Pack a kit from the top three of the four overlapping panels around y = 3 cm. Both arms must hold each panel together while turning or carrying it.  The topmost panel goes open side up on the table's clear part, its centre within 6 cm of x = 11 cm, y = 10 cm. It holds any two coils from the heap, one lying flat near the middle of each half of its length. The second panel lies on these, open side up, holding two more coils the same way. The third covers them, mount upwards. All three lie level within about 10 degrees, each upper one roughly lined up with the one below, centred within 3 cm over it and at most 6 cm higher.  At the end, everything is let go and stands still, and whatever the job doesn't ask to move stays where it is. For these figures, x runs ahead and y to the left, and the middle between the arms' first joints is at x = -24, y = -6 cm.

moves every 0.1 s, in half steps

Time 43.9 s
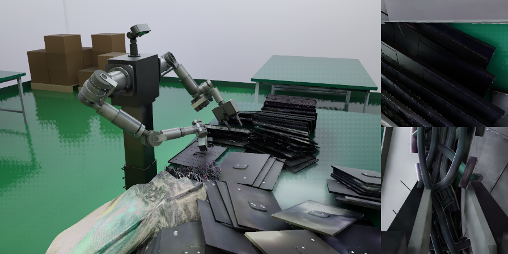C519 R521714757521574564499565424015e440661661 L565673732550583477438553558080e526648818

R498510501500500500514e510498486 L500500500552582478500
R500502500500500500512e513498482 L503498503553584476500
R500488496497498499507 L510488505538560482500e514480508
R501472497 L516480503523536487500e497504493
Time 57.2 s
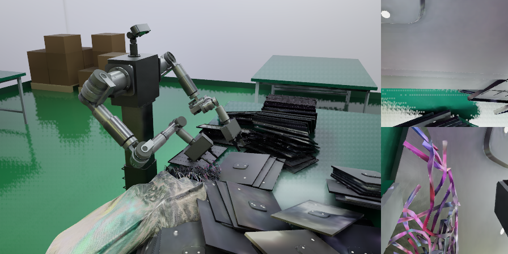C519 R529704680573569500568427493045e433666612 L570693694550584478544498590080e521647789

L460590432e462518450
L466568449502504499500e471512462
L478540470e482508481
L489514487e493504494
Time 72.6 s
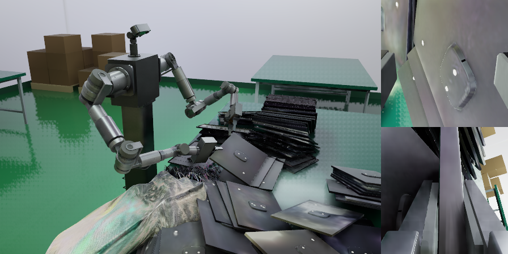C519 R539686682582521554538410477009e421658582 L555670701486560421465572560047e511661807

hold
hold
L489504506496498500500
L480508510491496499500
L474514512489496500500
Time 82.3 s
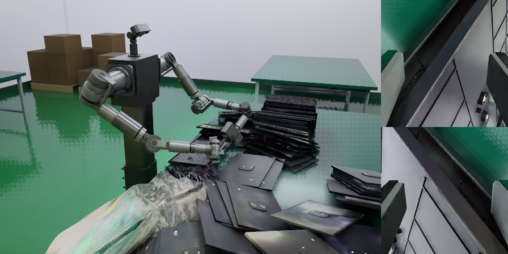C519 R531711711507563577509577437041e449657634 L543710734441559445446420473040e520653812

R501470485510512503516 L520482514507486506516
R507474485508506499506 L524486508503494503506
R512480487507498495500 L524492502
R514484491507498495500 L522492496
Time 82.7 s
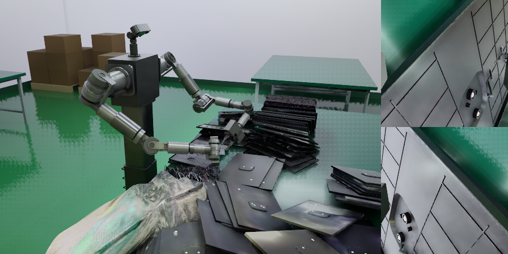C519 R533708707510563577502577437058e447658630 L548707736442559444450420468057e523651813

R513462495509498495473 L518474496500498500523
R509446496509498496473 L516456496500500500523
R510412498507498495489 L512424498497500499506
R509386501507498495500 L510398498
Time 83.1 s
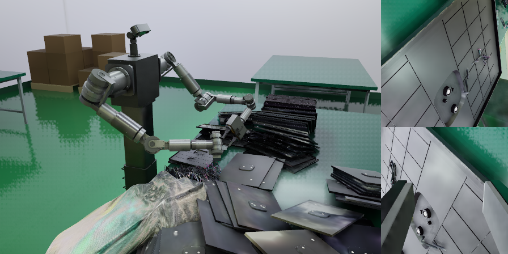C519 R535697704510563577501578437033e449656628 L550695735442558443450419468080e525648813

R506422504508496493500 L508440499
R502466506508496493500 L506482500
R497486510507496497500
R497488510507496497500
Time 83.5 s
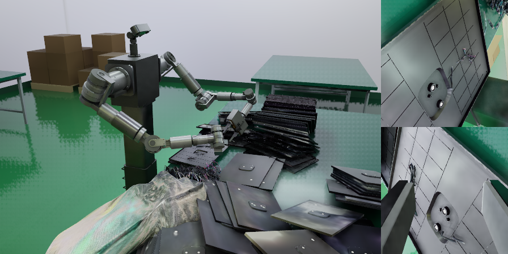C519 R536691703511562578502578437032e451655626 L551689735443558443450420469080e526647814

R498486511507496495500
R497488510507496495500
R498492507506498498500
R500496504
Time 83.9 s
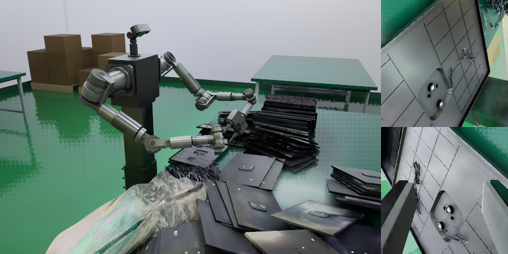C519 R535690704511560579503579439032e451655626 L551689735443558443450420469080e526647814

hold
hold
hold
R494502500498498501500e500500500
R480510499491496504500e497502497
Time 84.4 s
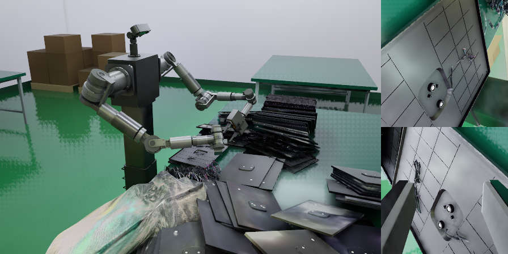C519 R534690704510561579504579438032e450655626 L551689735443558443450420469080e526647814

R463520497483496506500e493506494
R446530492475496507500e486512492
R432536485467496508500e483516489
R423542476461498510500e481516488
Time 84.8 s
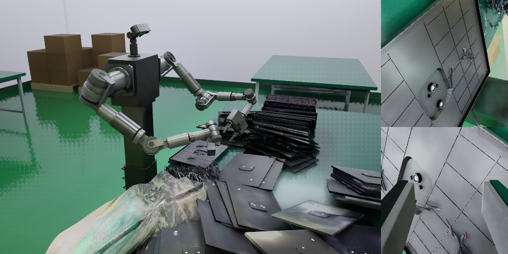C519 R522697702503577564500564423032e448657624 L551689735443558443450420469080e526647814

R420544464456502508500e480518486
R418544452450506504500e475520484
R421538444451512499500e474520482
R428528439451516495500e472520483
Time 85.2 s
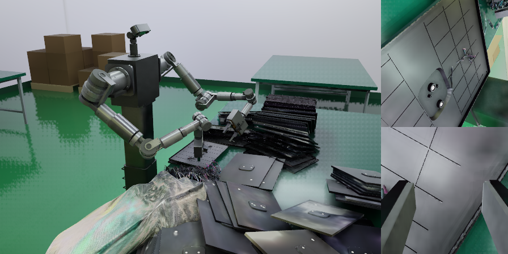C519 R505705691505595531491532406032e443661621 L551689735443558443450420469080e526647814

R432520433453522490500e472520483
R438506438457524482500e472520483
R443496438463526480500e473518485
R451484448472526476500e475516486
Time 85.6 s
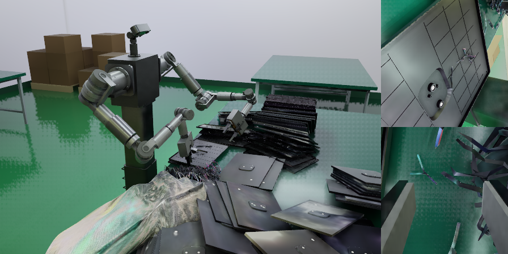C519 R493706677521598499473505404032e438665618 L551689735443558443450420469080e526647814

R455482455478526474500e475514486
R460480462483522477500e479512489
R467480470489518481500e484510491
R476486481494514485500e487506494
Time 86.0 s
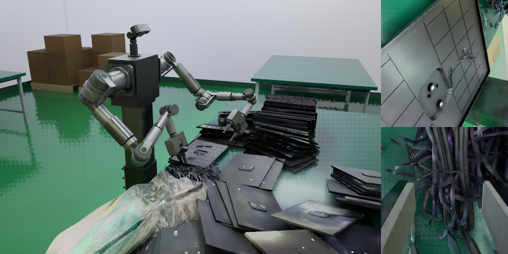C519 R486702669535592484458500409032e434667616 L551689735443558443450420469080e526647814

R485492489496508491500e492504495
R494498496e497502499
hold
hold
